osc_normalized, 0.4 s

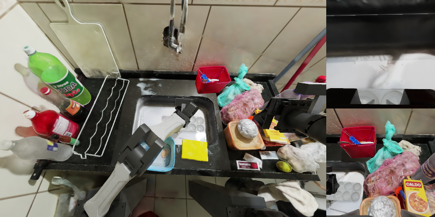R 336 -306 226, 74 0 -67, 0 -100 0, 73. L 457 -45 -105, 59 -5 -81, -6 -100 2, 19. Camera 159 57 625, 45 2 -89, 4 -100 0

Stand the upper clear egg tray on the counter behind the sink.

[0.000, 0.000, 0.000, 0.000, 0.000, 0.000, -0.97, 0.084, -0.043, 0.356, -0.094, -0.113, 0.001, 1.00]
